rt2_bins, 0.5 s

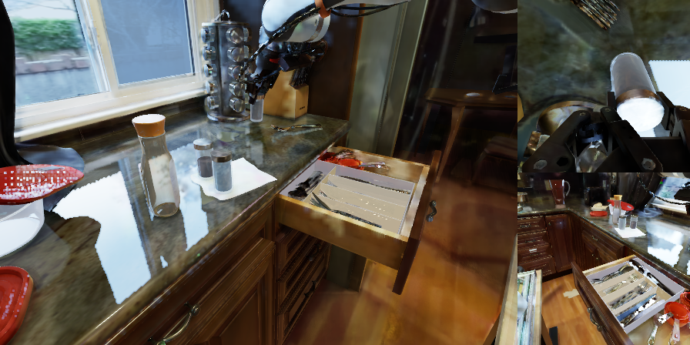R 832 -33 112, 35 4 -94, -13 99 -1, 44. Camera 209 605 321, 61 -63 -47, -72 -69 0

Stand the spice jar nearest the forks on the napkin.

0 128 128 128 128 128 128 245
